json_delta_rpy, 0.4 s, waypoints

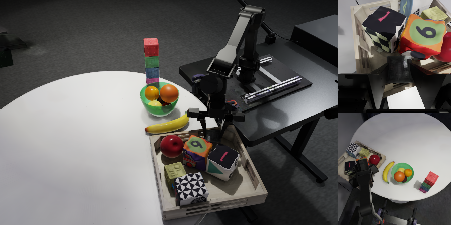R 394 285 54, 34 48 -81, 81 -58 0, 42. Camera 822 775 741, -35 -65 -67, -88 47 0

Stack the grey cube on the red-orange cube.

{"arm": {"position": {"x": -0.9, "y": 7.1, "z": 79.0}, "rotation": {"roll": -0.1, "pitch": 0.0, "yaw": 0.0}, "grip": 0.43}}
